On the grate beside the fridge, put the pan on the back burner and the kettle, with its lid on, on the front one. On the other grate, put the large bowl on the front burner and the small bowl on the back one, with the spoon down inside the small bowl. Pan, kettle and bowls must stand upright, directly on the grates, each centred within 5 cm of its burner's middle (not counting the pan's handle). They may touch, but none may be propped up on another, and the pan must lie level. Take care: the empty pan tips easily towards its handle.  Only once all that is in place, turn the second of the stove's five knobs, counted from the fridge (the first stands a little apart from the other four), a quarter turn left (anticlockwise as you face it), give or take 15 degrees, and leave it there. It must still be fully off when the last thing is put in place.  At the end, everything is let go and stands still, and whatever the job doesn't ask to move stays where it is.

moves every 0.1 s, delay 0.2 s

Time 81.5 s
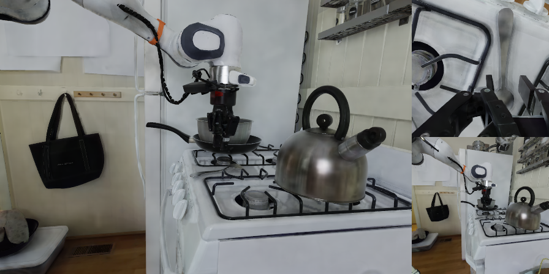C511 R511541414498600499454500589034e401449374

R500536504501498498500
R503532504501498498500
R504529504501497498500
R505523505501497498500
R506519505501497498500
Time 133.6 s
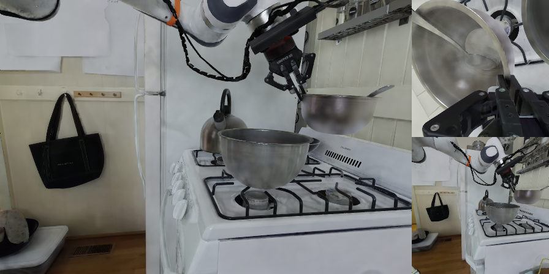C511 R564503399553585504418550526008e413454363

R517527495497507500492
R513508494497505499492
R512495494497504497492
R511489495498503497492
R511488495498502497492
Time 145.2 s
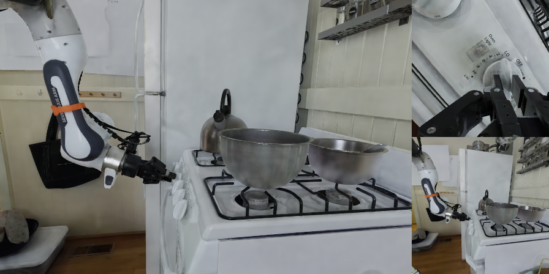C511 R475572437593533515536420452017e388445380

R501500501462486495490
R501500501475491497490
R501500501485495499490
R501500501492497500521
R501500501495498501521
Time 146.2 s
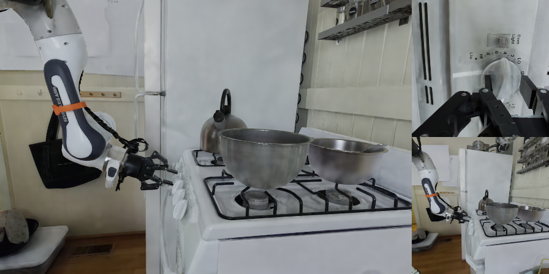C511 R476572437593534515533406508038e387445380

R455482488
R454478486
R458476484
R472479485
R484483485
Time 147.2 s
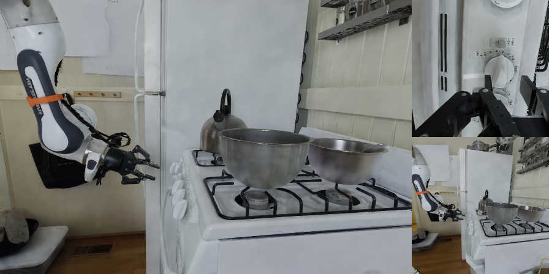C511 R460568437592536516535407509038e378441374

R498493494
R499495496
R501498498
hold
R502502500
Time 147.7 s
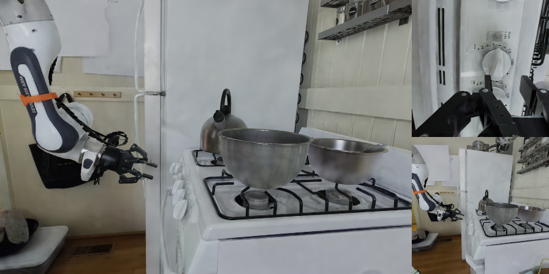C511 R459566435593535515534406509038e377440372

R502502501
R501502502
R501502502
R501502502
R501502502
R501502502
R501502502
R501502502
R501502502
R501502502
R501502502
R500502501
hold
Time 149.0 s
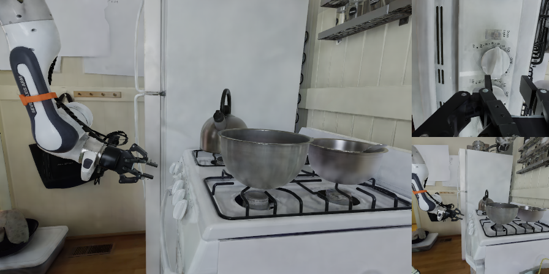C511 R459566435593534515533406509038e377440372

hold
hold
hold
hold
hold
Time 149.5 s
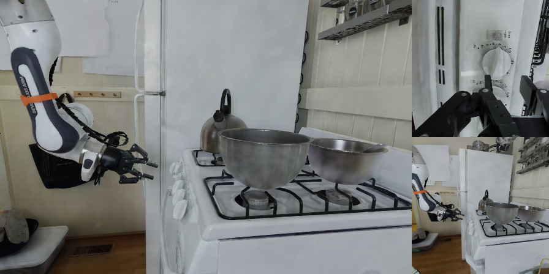C511 R459567435593535515534406509038e377440372

done
